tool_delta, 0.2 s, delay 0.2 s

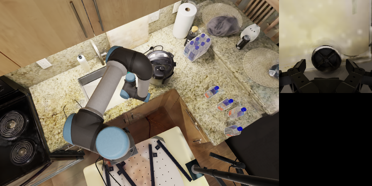R -60 1391 526, 3 100 -9, 95 0 31, 85. Camera 1458, 0 93 36, 100 0 0

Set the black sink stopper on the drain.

R501499503500499500500
